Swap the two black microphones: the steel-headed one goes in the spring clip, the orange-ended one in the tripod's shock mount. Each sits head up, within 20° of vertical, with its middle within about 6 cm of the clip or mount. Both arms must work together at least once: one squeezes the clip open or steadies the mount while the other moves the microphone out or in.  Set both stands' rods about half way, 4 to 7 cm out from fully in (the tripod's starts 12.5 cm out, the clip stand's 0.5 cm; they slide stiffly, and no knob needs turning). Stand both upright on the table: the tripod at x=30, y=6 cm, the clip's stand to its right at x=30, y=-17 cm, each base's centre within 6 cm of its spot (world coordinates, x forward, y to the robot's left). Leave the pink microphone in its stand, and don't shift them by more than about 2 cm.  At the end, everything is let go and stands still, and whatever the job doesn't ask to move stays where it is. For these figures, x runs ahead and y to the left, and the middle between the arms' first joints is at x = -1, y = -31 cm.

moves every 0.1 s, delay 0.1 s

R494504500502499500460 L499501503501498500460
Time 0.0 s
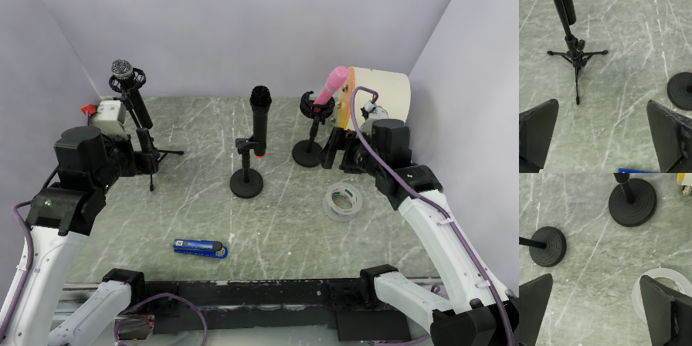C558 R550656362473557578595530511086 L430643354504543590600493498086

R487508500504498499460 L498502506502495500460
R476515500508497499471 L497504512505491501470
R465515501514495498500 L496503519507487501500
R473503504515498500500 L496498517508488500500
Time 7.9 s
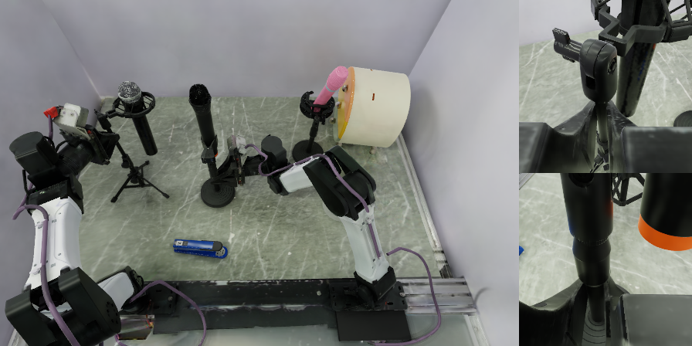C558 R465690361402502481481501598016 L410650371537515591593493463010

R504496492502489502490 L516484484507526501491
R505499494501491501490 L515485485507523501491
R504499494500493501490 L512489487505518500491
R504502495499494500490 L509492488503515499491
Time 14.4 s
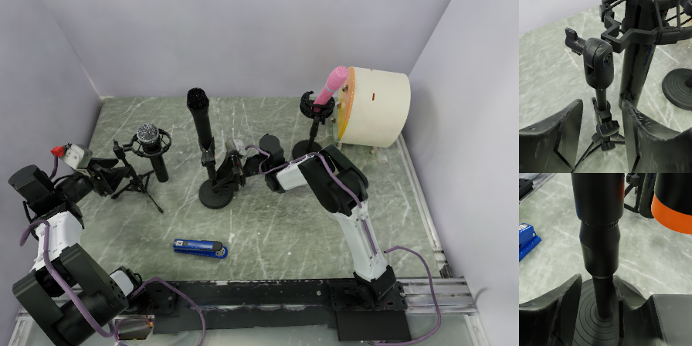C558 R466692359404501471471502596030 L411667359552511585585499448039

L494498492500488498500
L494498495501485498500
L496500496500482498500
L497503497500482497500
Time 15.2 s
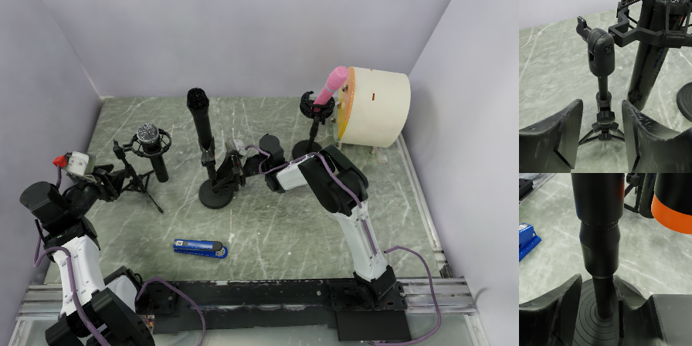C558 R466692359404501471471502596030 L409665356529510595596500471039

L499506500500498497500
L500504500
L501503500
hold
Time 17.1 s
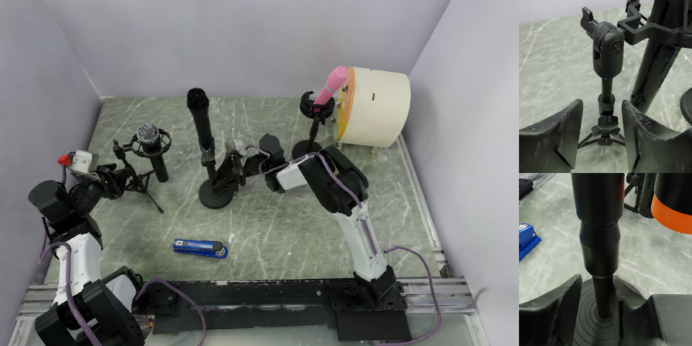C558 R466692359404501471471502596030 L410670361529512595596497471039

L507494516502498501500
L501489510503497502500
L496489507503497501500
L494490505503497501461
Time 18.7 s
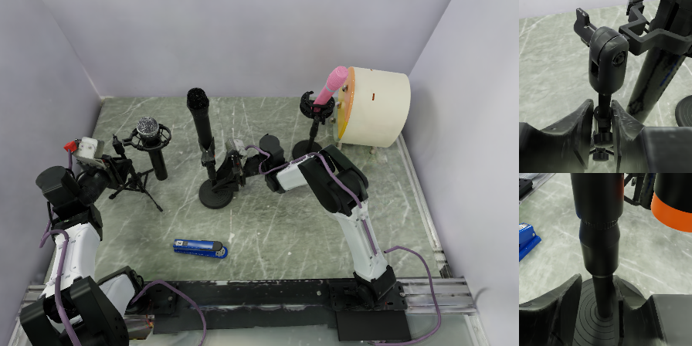C558 R466692359404502472472502596030 L412666364527515595596494474019

L501483500506501503490
L502482498506504504490
L502481495507508504490
L505484487507514504490
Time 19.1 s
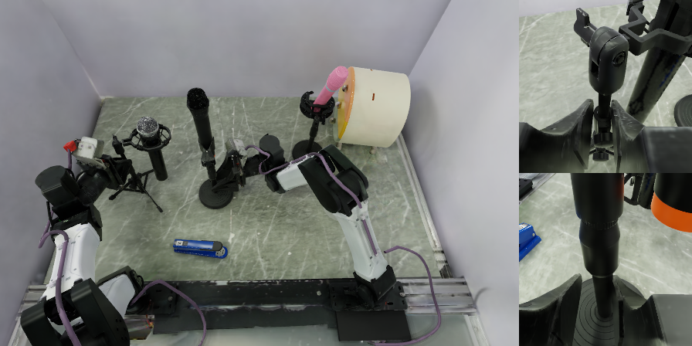C558 R466692359404502472472502596030 L412666364528515595596493472019

L507486483507519504490
L509489484506518504490
L513490485506519503490
L514492486505519503490
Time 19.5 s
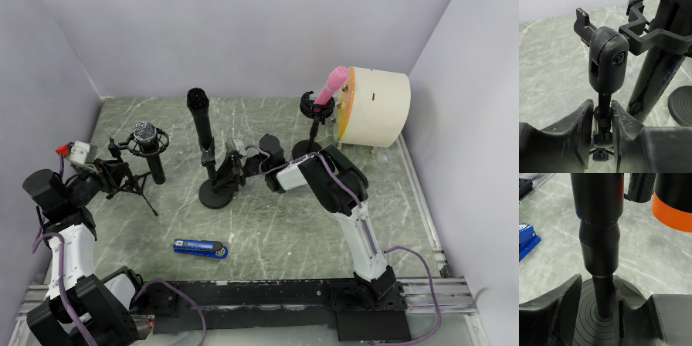C558 R466692359404502472472502596030 L412665360538512592592494462019

L512495486504518502490
L510496486503516502490
L509497488503514501490
L509498488502514501490
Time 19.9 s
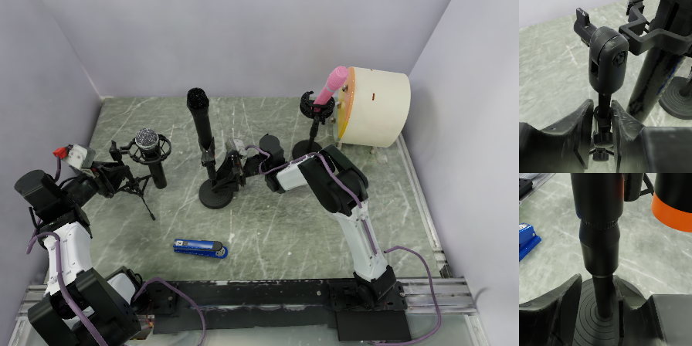C558 R466692359404502472472502596030 L413664357548511587588496452019

L509499487502514500490
L509499488502513500490
L509499489502510500490
L510499491502509499490
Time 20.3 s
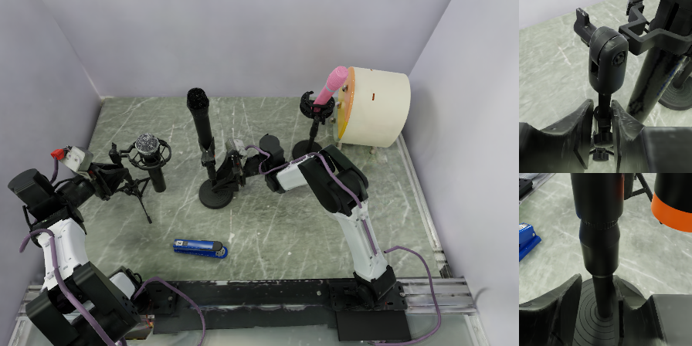C558 R466692359404502472472502596030 L414664356554511583584498446019

L509498492501507498490
L507497494502506498490
L507496494501506498490
L506496495502505498490
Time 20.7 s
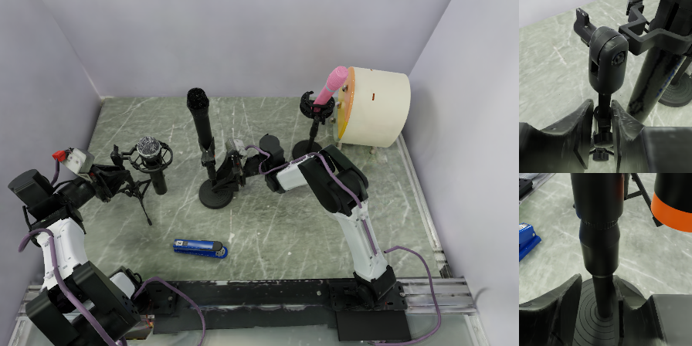C558 R466692359404502472472502596030 L414664355556511582583498444019

L505497496501504499490
L503499497
L502500499
hold
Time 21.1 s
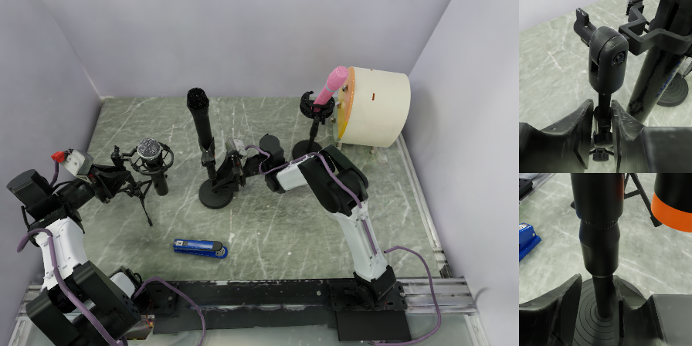C558 R466692359404502472472502596030 L416664354559510580580498441019

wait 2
L500505501
L500510501499500499490
L500520500
L500531500498500499490
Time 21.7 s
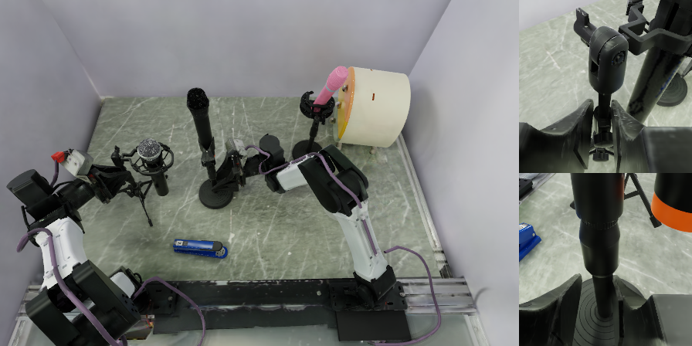C558 R466692359404502472472502596030 L415664354559510580580497441019

L501541499
L502546498
L502540498
L501540498
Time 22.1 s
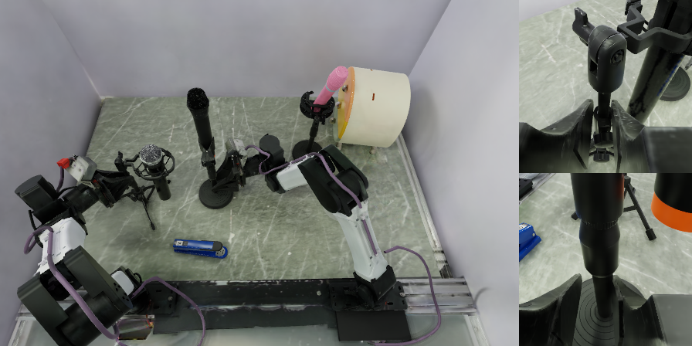C558 R466692359404502472472502596030 L415671354562507578578499438019

L500539498495495500490
L500539498491493498490
L500539497490492498490
L501539497489492497490
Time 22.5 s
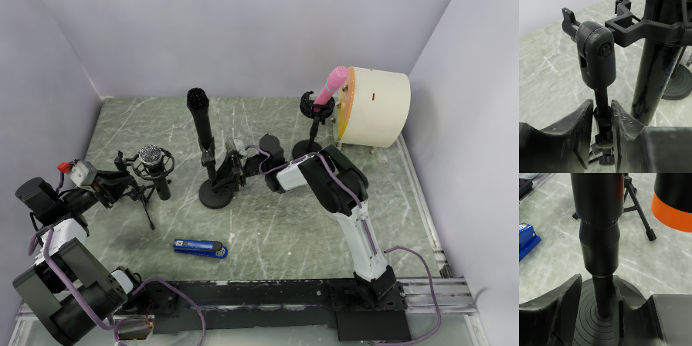C558 R466692359404502472472502596030 L415671355565504576576504435019

L501524497489492497490
L501510497489492497490
L501510497489492497522
L500511498490493497522
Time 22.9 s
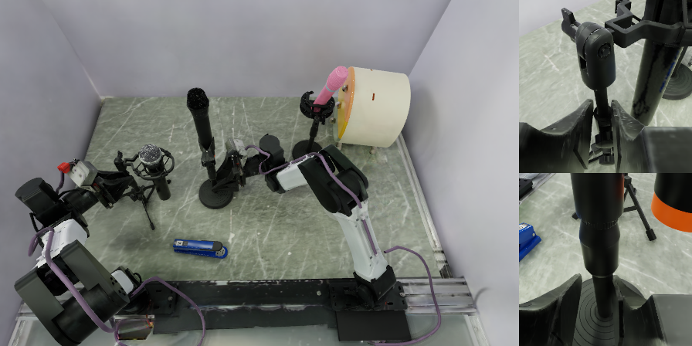C558 R466692359404502472472502596030 L415670354562506578578502438019

L500512499492495497520
L499514500492495498500
L499514501493495499500
L499514501494495499500
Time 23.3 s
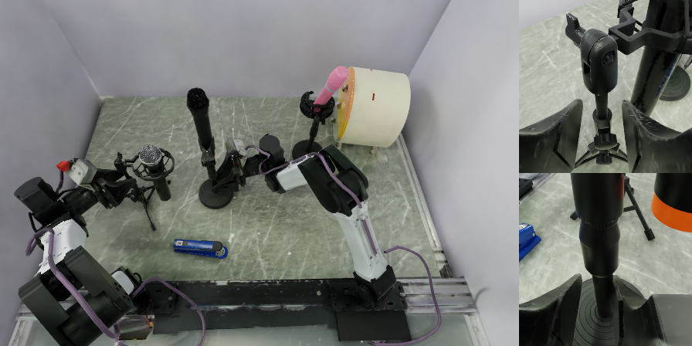C558 R466692359404502472472502596030 L416670354562507578578498438039

L499512501495496500500
L499502500496496500500
L500492499497498499500
R499499501 L498488495499496500500
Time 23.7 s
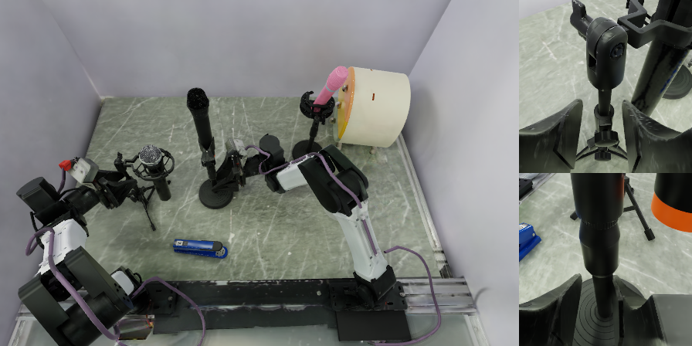C558 R466692359404502472472502596030 L415672354559510580581495441039

R499499503 L496486493500494501500
R498498505501500501500 L491488485500487501500
R498497506 L487489479499482499500
R497497506 L483491472498477498500
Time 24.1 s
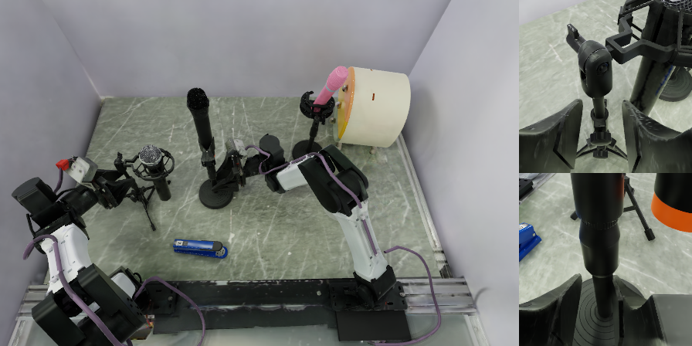C558 R466692359404502471471502596030 L414665351552510585585502448039

R497497506 L483495469497476495500
R497498507 L490493471495478494500
R497499507 L497491473493480492500
R497499507 L510485479491485492500
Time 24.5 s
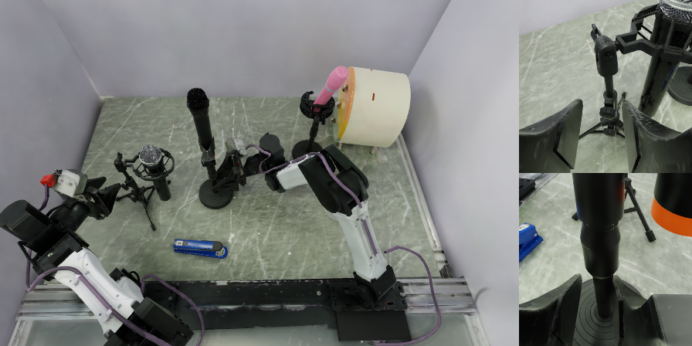C558 R467692359405501470470502595030 L410660341530509595595507469039

R497499507 L516475484491488493500
R497500507 L516475488492491494500
R498503506 L521477491492493493500
R499504505 L523479492492494493500
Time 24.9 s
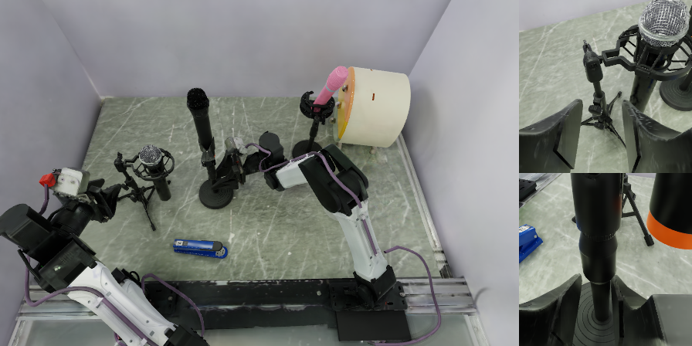C558 R466691359405501469469500595030 L416650337522514596597505477039

R499504504 L524478493492494494500
R499501504 L527480495495493496500
R499499504 L528485497498492496500
R499499503 L523491500499490495500
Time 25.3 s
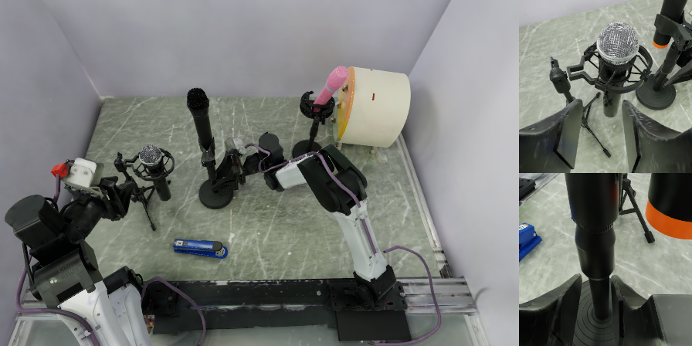C558 R466692359405501470470502595030 L431644334531519593595502468039

R500499502 L515493505502485495500
L508494512505479495500
L510494516509478495500
L517497520511479494500
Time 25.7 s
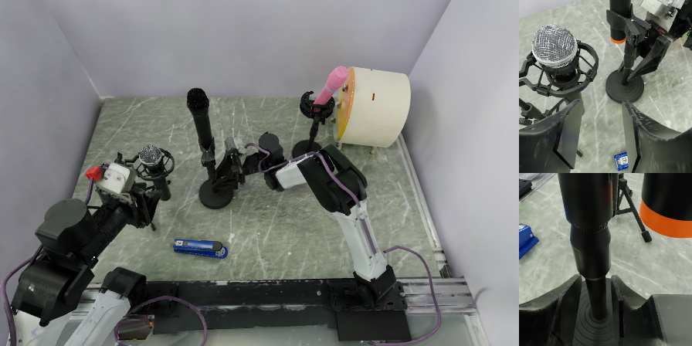C558 R466692360404501471471502596030 L444645330537520590592503461039

L521502524512478492500
L519501525511478491500
L515503528511477490500
L514503529511478488500
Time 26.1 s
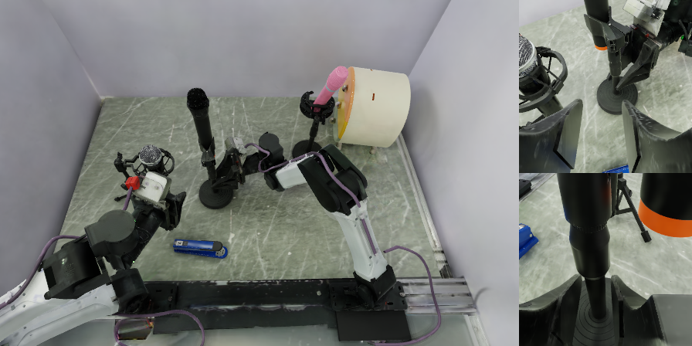C558 R466692360404501471471502596030 L454651334529516594595509469039

L516506527510482487500
L519512526508485488500
L518513527508485488500
L517515527508485488500
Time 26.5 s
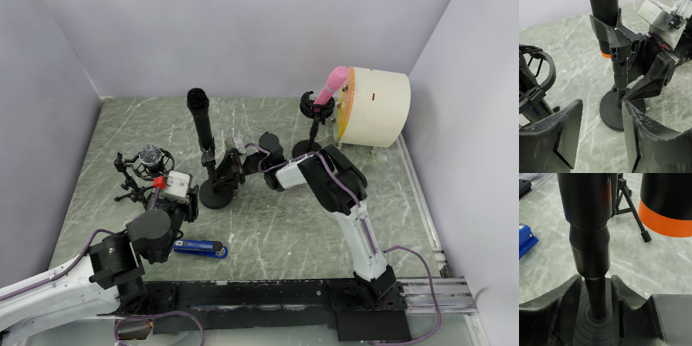C558 R466692360404501471471501596030 L460659342516512598598509483039

L511508520507489489500
L508505517508489488500
L505500516508490487500
L506504517507490489500
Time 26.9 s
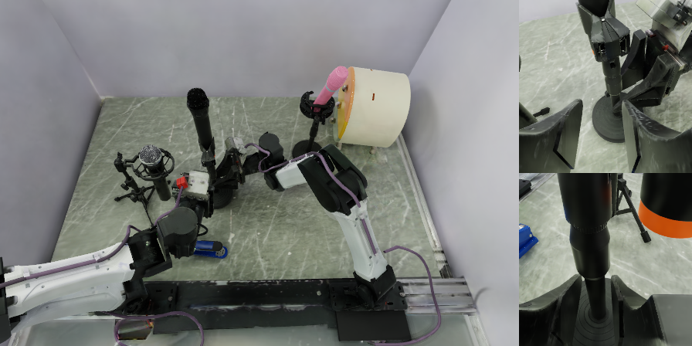C558 R466692360404501471471501596030 L465665347508508599599506492039

L505510515505491492500
L503508512505492493500
L499499508506493492500
L498498507505494493500
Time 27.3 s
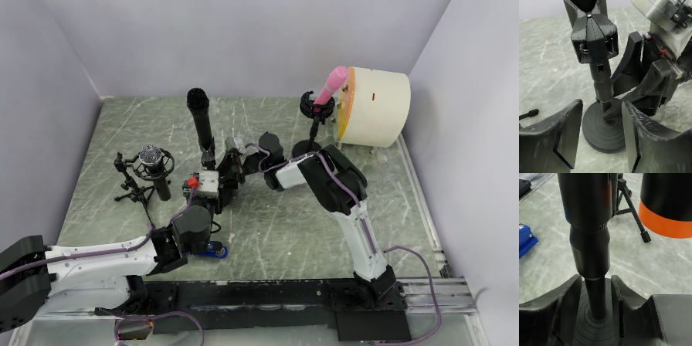C558 R466692360404501471471501596030 L469670350503507600600506496039

L497500506504495494500
L497503507503495495500
L498506507503495496500
L498505507503495496500
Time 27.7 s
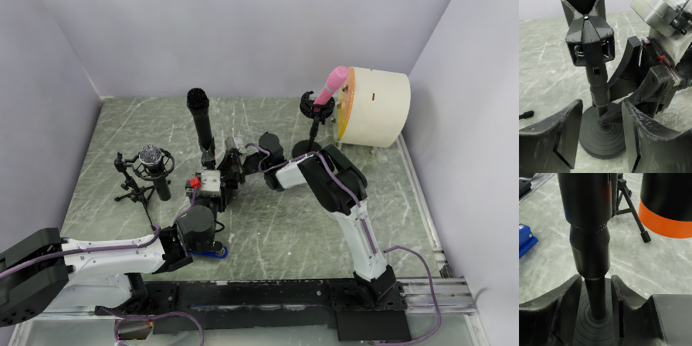C558 R466692360404501471471501596030 L470671351501505600600505499039

L497504507503494495500
L496501506503495495500
L495498504503496495500
L494496504503496495500
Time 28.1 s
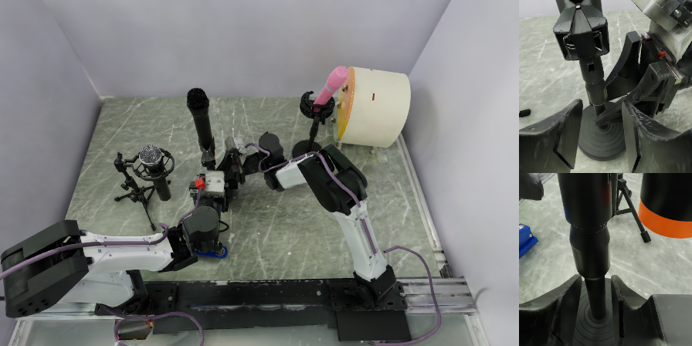C558 R466692360404501471471501596030 L471673352499505600600505500039

L494496503502496496500
L494497503502497496500
L494498503502497497500
L495498503502497497500
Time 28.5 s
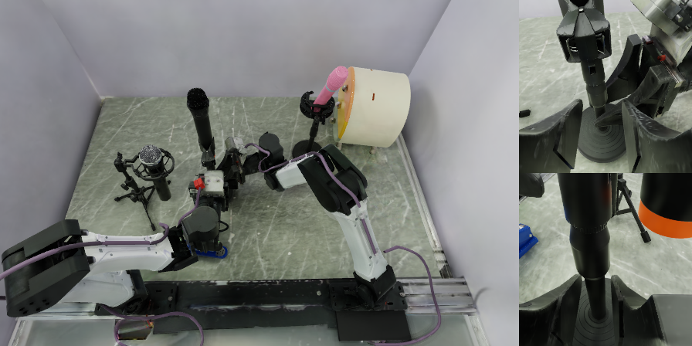C558 R466692360404501471471501596030 L470672353498504600600503502039

L496500501
L497502500
L498503499
L499503499
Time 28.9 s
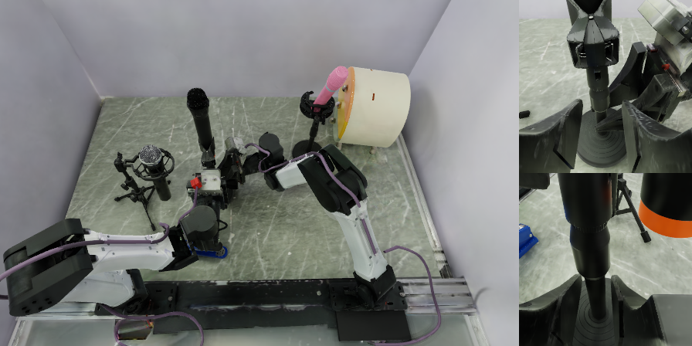C558 R466692360404501471471501596030 L469671353496502600600500504039

L500502500
hold
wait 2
L509495507503506497500
L517489514506512494500
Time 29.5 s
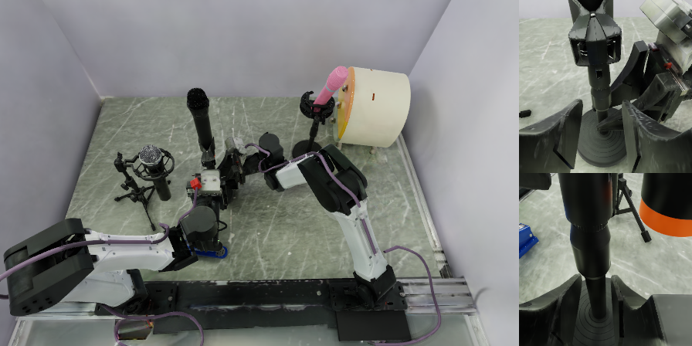C558 R466692360404501471471501596030 L469672353496502600600500504039

L510495526505509495500
L502501532504504497500
L494507536503500500500
L498502526
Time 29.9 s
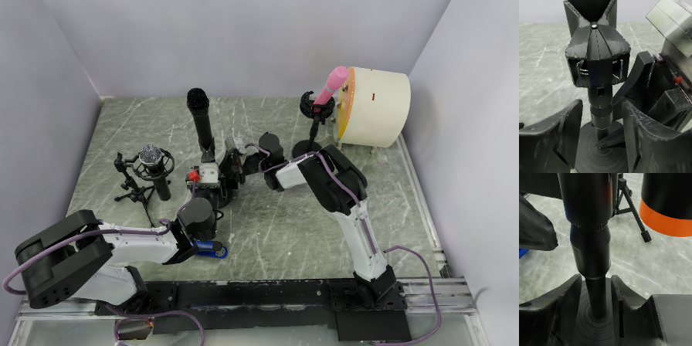C558 R466692360404501471471501596030 L467676362496502600600501504039

L503491516504501497500
L505483507505500495500
L505483505504500495500
L505484505504500495500
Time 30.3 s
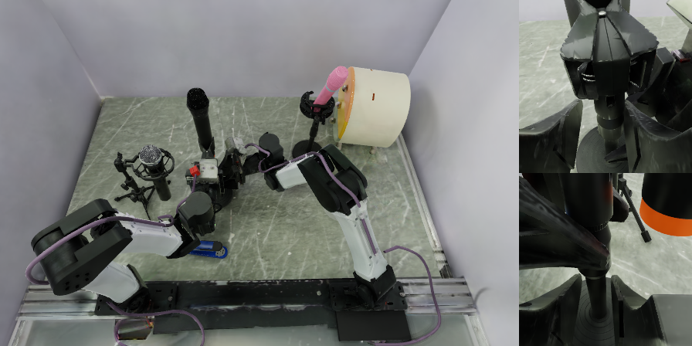C558 R466692360404501471471501596030 L466677365497502600600502503039

R499499500500500500469 L505485505504500495461
R499500500500500500469 L505485504504500495461
R500500500500499500481 L503485504504499496475
R500500499500499500484 L503485504503498496477
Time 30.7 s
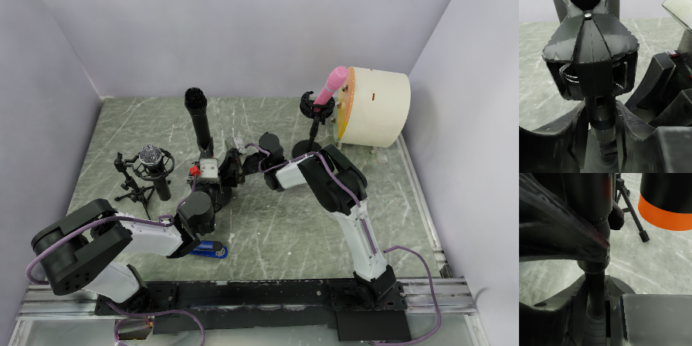C558 R466692360404501472472501596016 L467677365498501600600502502025

R500499499500499500484 L503486504503499496477
R500500499500499500484 L502486504504499496477
R500507497497499498490 L504471504509499490490
R501514495495499496490 L506456506514499484490
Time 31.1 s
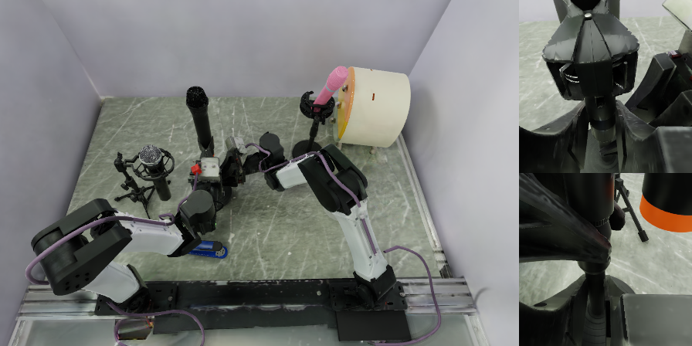C558 R466692361404501472472501596016 L467677366497502600600502503025

R501515495494499496490 L506455506514499484490
R504528493490499492490 L506441505513499485490
R505540491485499489490 L504426504513499485490
R505540491485499489490 L504427504513500485490
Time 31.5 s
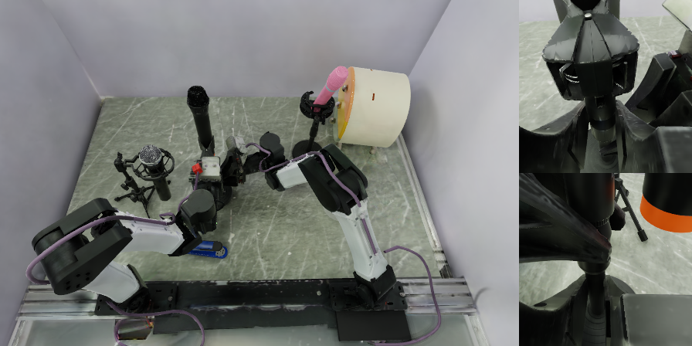C558 R466692361404501473473501596016 L467677366497504600600504503025

R505540490486499490490 L503429502515500484490
R506543491485499489490 L503428503518500482490
R506543490485499489490 L504428504519500481490
R506543490486499489490 L504428504519500481490
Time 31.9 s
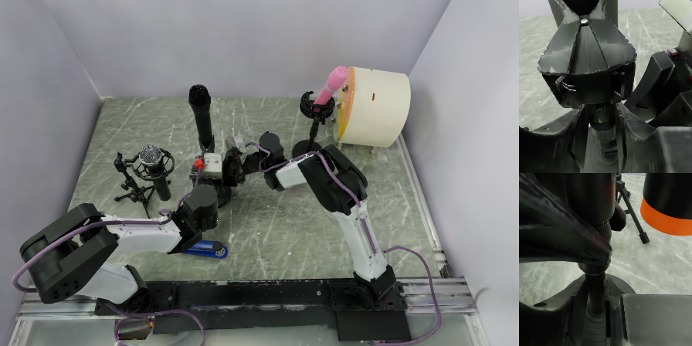C558 R466691361404501471471501596016 L467677366497508600600507503025

R506543491486499489490 L504428504520500481490
R506543491486499489490 L504428504520500481490
R506543491486499489490 L504427504520500481490
R506543491486499489490 L504427504520500481490
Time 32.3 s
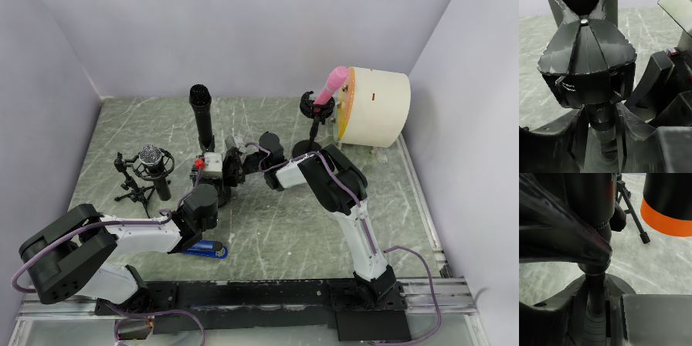C558 R466691360404501471471502596016 L467677366497509600600507503025

R506543491486499489490 L503428504520500481490
R507553489483500487490 L503431504520500481490
R509565487479500484490 L504437504519500480490
R510571486477500482490 L504443504518500479490
